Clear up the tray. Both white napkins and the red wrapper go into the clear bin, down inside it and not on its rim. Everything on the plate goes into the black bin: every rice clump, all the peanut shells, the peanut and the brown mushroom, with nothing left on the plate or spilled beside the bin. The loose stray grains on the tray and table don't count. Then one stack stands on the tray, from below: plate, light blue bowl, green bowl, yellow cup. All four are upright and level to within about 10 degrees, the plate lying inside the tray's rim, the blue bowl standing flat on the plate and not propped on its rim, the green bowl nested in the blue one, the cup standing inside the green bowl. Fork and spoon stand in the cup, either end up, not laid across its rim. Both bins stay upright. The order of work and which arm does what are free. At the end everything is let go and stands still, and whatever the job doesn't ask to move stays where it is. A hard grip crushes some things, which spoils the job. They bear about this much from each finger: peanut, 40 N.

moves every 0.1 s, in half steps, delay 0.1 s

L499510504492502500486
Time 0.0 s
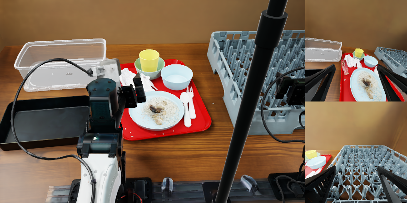C542 R601603402498505600600499502095 L480603394509504600598480492095

L500522506485504498486
L498544515468508498477
L501550518458514497483
L504550524451520496477
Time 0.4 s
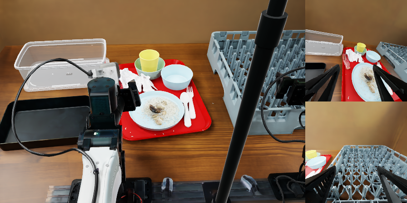C542 R601603402498505600600499502095 L478615396509525596597477497068

L509530527458524497484
L511530532460526496477
L509530535460526496484
L506530538460526498482
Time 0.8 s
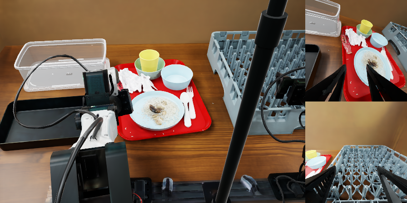C542 R601603402498505600600499502095 L478628398519556581595470498040

L502530541462526498489
L500518537473522499494
L499506533484516500500
L498484532499512502500
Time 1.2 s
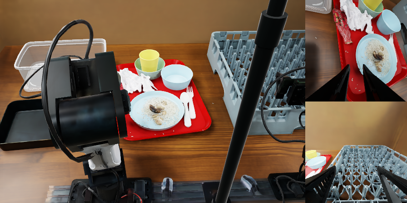C542 R601603402498505600600499502095 L479638401529574560594466497030

L497478528507508502500
L498474523509506502500
L497474521509504502500
L498474523509502502500
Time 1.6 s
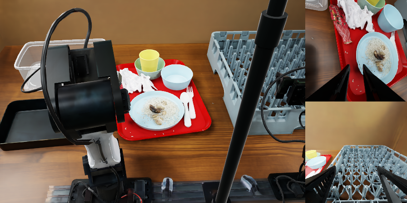C542 R601603402498505600600499502095 L479638401529575559594467496030

L498474523509502502500
L498480517506502500500
L499488511
L501494504
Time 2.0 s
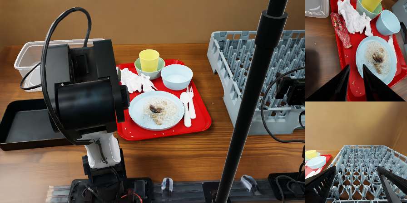C542 R601603402498505600600499502095 L479635404529574561594467494030

hold
hold
hold
L502508506
L505518511
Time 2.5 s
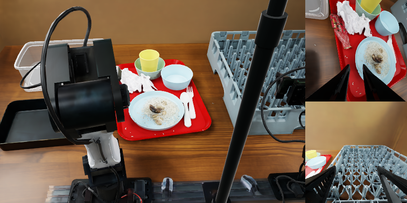C542 R601603402498505600600499502095 L479636404530574561594467493030

L512536522
L519554524
L521564517494496500500
L518568506489494499500
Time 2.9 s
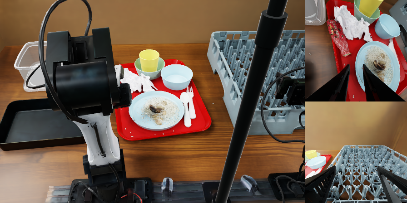C542 R601603402498505600600499502095 L481639412531570564594468489030

L513558494489494499500
L508548490490494501500
L504536484490494501500
L501528481492494500500
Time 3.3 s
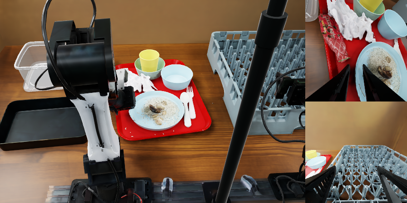C542 R601603402498505600600499502095 L482644414531571563594467490030

L501522481494494502500
L501520481494496502500
L501522479492496500500
L501522479492496500500
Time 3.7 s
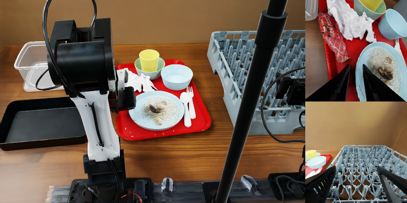C542 R601603402498505600600499502095 L482645414531571563594467491030

L502518483494496502470
L501512489496498501470
L499506496498498501490
L495504497
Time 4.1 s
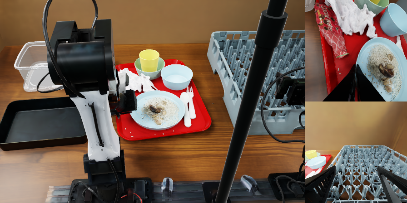C542 R601603402498505600600499502095 L483646412531572562594467492004

L495504497
L497504497
L497504497
L495504497
L494482516507498502498
L492462533514498505498
L493448535516498504498
L492436539518498504498
L493420535515500502498
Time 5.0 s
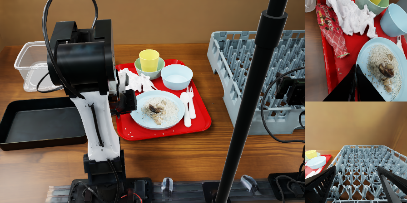C542 R601603402498505600600499502095 L482646412529573562595468494004

L498406532516502500498
L503390528516504498498
L509380527518506497498
L510402522515506496498
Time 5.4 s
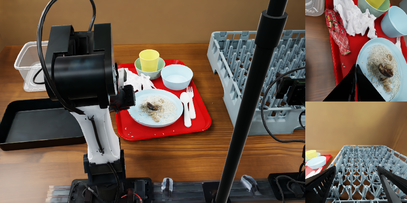C542 R601603402498505600600499502095 L481639409526577559595470498004

L512430515511506493498
L513450517509506494498
L512450524513506494498
L513446532517506493498
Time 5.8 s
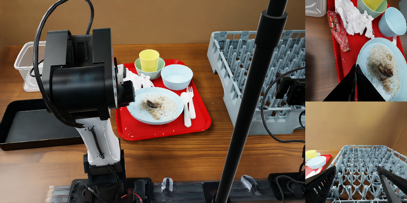C542 R601603402498505600600499502095 L481637408526579556595470499004

L513444532517506493498
L513444532517508493498
L513444532517508493498
L513452526517508493498
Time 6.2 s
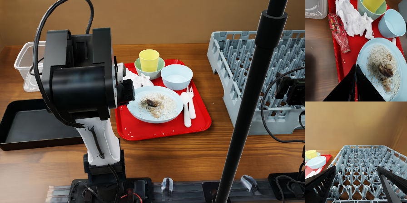C542 R601603402498505600600499502095 L481635409526578558595470498004

L514470513511506495498
L509488504505504497498
L505494503
L503496503
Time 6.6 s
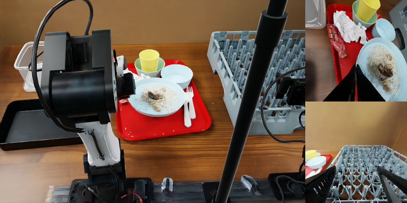C542 R601603402498505600600499502095 L482631411529574561594468494004

L501496504
L499498502
L499498502
hold
hold
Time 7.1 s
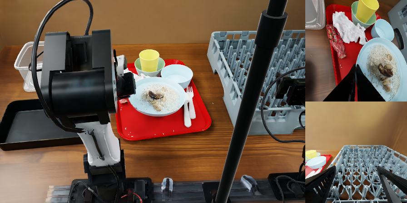C542 R601603402498505600600499502095 L483630411529573561594467494004

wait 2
R485502512492498500500 L482498496
R471506524484496500500 L464496491499500502498
R442508548467492500500 L429492482497502505498
R427490567463494501500 L402490474496504507498
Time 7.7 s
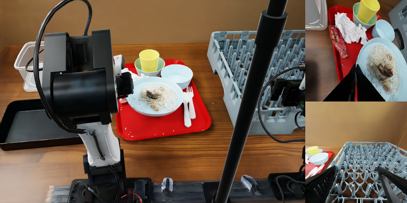C542 R595609405491518598600499509095 L478630410528574561595468496004

R414480583459496502500 L389486471499506511498
R414482589455498504500 L389486471501512512498
R411480594456498505500 L391494471499516511498
R405478595456496507500 L392498468498516509498
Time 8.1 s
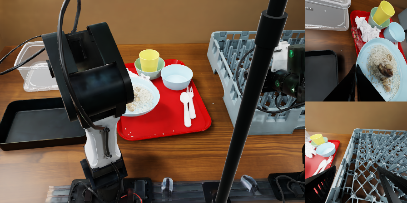C542 R581612416485546588599500517095 L459626406522577560596473499004

R398480593459494509488 L392498468498518509498
R393482595459492511488 L392496468500516508498
R392496586464492512472 L390498469501516510498
R395508581468490513478 L390500467500516508498
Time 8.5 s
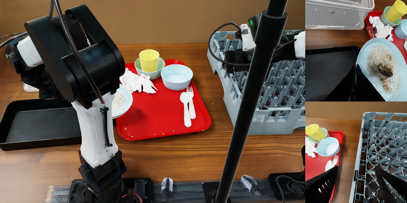C542 R566615431483570569598505520078 L439624401520579558597478497004

R399522572470490512469 L392500467498514507498
R403530571472492512478 L390502467498514507498
R404534567474492511474 L390502467498512507498
R406534566474492511484 L389504465498510507498
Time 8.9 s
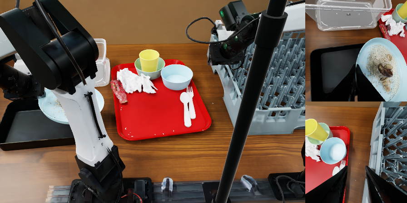C542 R551623444478584550597511523034 L415620396516581557599485494004

R421524554480492509493 L391506463497510505498
R435514542486494510500 L390508461495510503498
R457498524494496508500 L391510463493508506498
R469490516498498509500 L395512464494508508498
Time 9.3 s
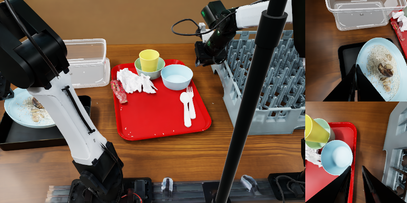C542 R543629450476588540596516524026 L397617392513582556599490492004

R478488510500498506500 L419508468488506516498
R482490509 L439504473484504525498
R484494508 L466496480480502532498
R486496508 L477488485477500539498
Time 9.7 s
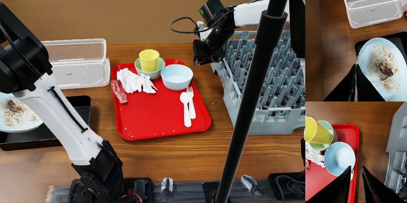C542 R541628451474588539595517525026 L382615389503585553599504489004

R489496505 L498474486476498543498
R490496503 L520470489474498544498
R494498502 L529480486474494542498
L531492484471492541498
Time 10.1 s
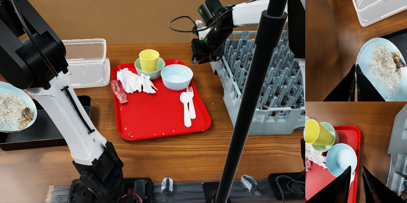C542 R539628451472588539595519525026 L379607391477585548594533486004

L537500482471490541498
L537500482469488541498
L540502481470486543498
L540502481471484545498
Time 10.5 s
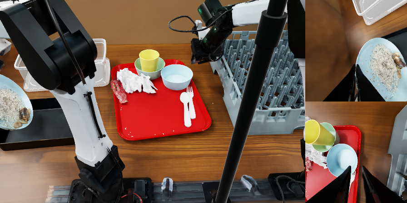C542 R539628451472588539595519525026 L386600395452577542578559481004

L544508478471482545498
L545510476469482547498
L545514476470480549498
L545516474468480550498
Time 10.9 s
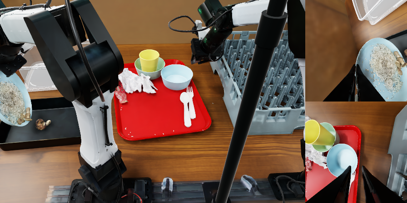C542 R539628451472588539595519525026 L395597399432563538559577477004

L546520471466480552498
L548524469464478553498
L549528466464478553498
L549532466464476553498
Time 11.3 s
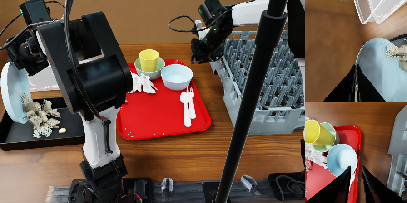C542 R539628451472588539595519525026 L406596404416543534535590473004

L537532459464476545498
L527534454466476534498
L508534450468476521498
L500536454472480512498
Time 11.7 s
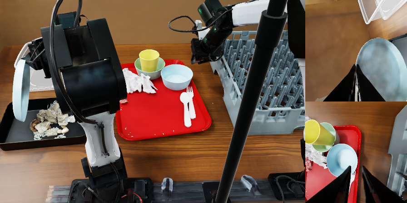C542 R539628451472588539595519525026 L412595405408526529517593469004

L494538460477484506498
L498540468480486501498
L499540471482488501498
L499540471482488501498
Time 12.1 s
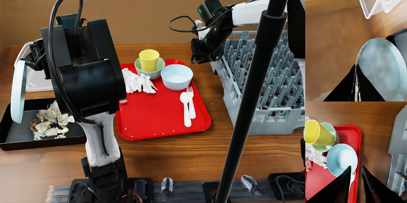C542 R539628451472588539595519525026 L412595403407525526516593467004

L498536476485490500498
L498522486489494499498
L498510492
L499504496
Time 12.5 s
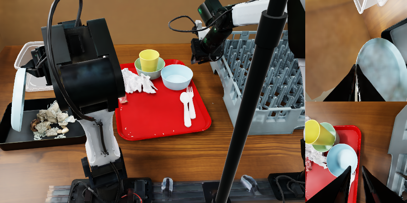C542 R539628451472588539595519525026 L412599400406526520517591461004

hold
hold
hold
R499510502 L493488498504500491498
R497522503 L486474493506500482498
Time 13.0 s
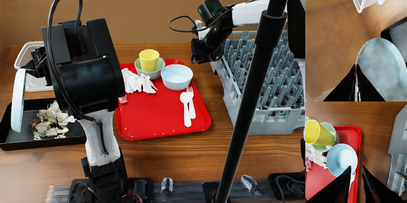C542 R539628451472588539595519525026 L412602399406529518519588457004

R494544508 L470426497524500465498
R494562508 L455374502544498453498
R495572503 L468368511560496445498
R496574499493500496500 L487392522563498442498
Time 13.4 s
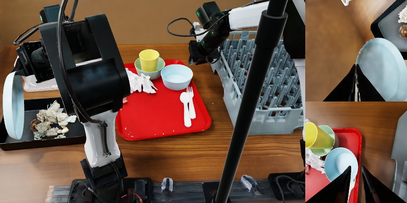C542 R537633455471586541595519526026 L406594393416553512543579456004

R495558497495500497500 L523446531560500437498
R495542497 L543482538556500431498
R498524494 L559508542551498428498
R504518491 L563510541551496427498
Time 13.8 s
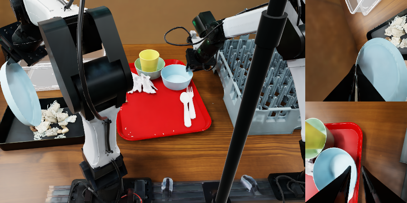C542 R536640456471587540595519526026 L411591393438576521570565472004

R504514491 L567508540549494427498
R504514491 L568506540547494428498
R504514491 L588520545546494430498
R504514491 L606532550544496432498
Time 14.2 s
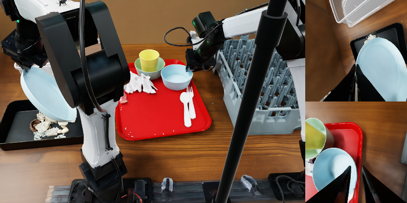C542 R536640456471587541595519526026 L420597395466589531590540484004

R504514491 L633554548538496434498
R502510493 L650566543537496436498
R501506496498502499473 L659564545538494438498
R501504498499500498473 L658562541535492437498
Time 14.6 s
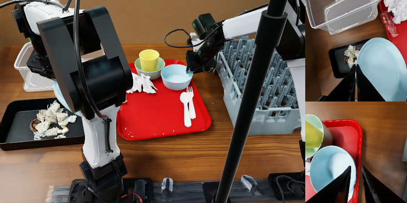C542 R536641455472587540595519525008 L440611400491590543598515490004

R502502499499500498492 L657562537531492436498
L658564533528492433498
R499472504505500503500 L653564530524492434498
R496442509512500505500 L647564525520492435498
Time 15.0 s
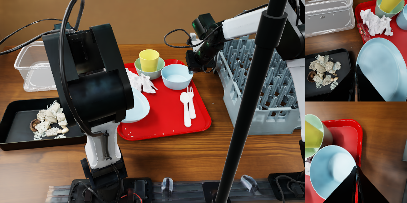C542 R536641455472587540595519525004 L462626406512583555599491492004

R493416514517500508497 L614560515514494445498
R492392519521500511497 L582560505507494455498
R495390514517500508497 L548560500500496469498
R498396507509500504497 L534556497498498478498
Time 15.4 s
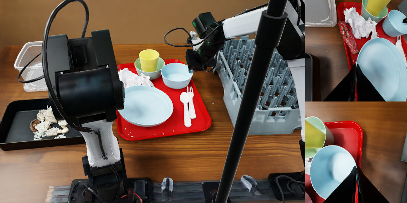C542 R536638455471587540595519525004 L474638408524575561596474494004

R505394505502500501497 L522542498500500484498
R511380510502500501497 L520534499500502485498
R519360518509500504497 L518524499501504489498
R528350521517500508497 L514522496500504494498
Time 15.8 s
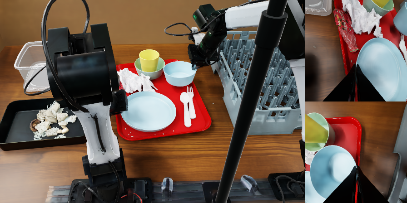C542 R538633451476592532596517524004 L476644408527574562595469495004

R544356519521500509497 L511516493499504496498
R563360519521500511497 L507512494
R578382514521498509497 L506508492
R584404507517496510497 L505508495
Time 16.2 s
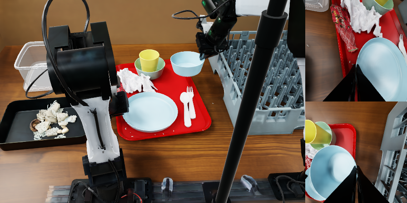C542 R547620452476591535596517522004 L477646408529573562594466495004

R572430498514494507497 L505506495500504500522
R554448492510492506497 L505506495500504500522
R527456493510492506497 L505502497500504500515
R509454496510492508497
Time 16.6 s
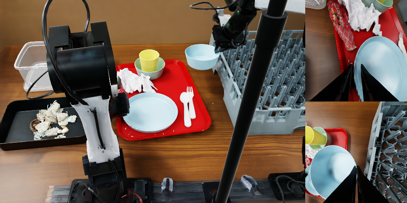C542 R557617452476590536596517522004 L478646408530573561594466494022

R503448497512494507497
R504446501512496507497
R505446503512496507497
R505446503512496507497
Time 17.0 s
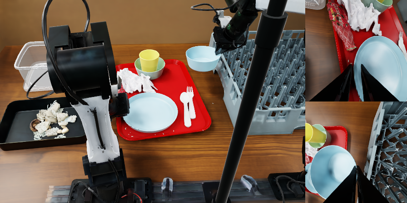C542 R557617451475590535596518523004 L478646408530573561594467493022

R505452503512498505497
R502468501507498504497
R501488502
hold
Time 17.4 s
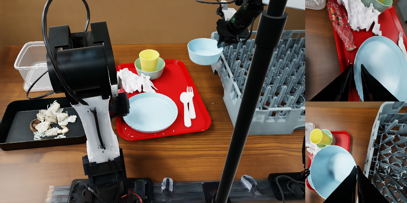C542 R558611451472588539595519526004 L478646408530573561594467493022

R501504504
R499504502
R499504502
R501504502
R499504502
R499504502
R499504502
R501504502
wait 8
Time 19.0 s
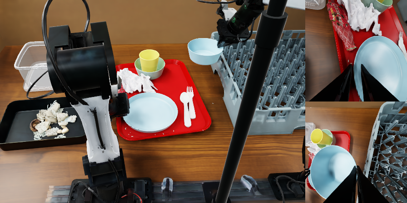C542 R558611451472588539595519526003 L478646408530573561594467493022

hold
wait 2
L497494495
L493488489
L489466480
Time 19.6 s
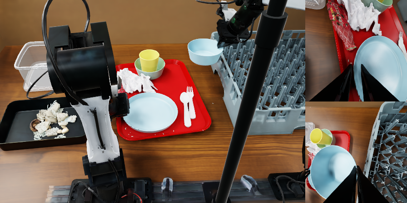C542 R558611451472588539595519526003 L478646406530574560594466494022

L483448474
L481424484509500504509
L487406497514500505509
L509406543509486510517
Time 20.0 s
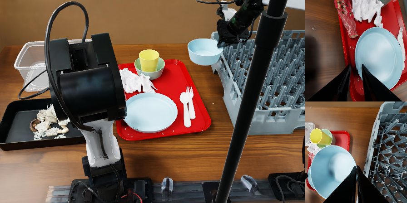C542 R558611451472588539595519526003 L476643398529579554594466500028

L525408588506472515514
L547426614494452516520
L550448617484434517514
L549456622480424518519
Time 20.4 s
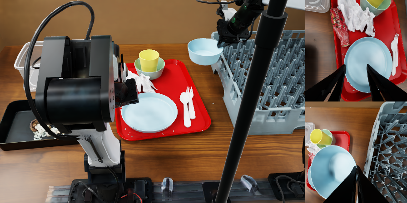C542 R558611452472588539595519526003 L484634406517585551596475509051

L546452628484418519514
L548448634491418519516
L556450634494420518510
L549456613501434512505
